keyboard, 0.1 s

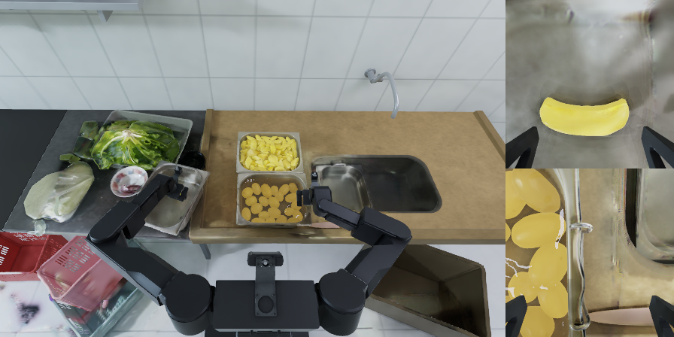R 272 1066 553, 1 95 31, 100 -1 0, 100. L -347 1126 613, 7 98 18, 95 -1 -31, 86. Camera 1352, 1 83 56, 100 -1 0

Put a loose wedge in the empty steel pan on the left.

R> x1
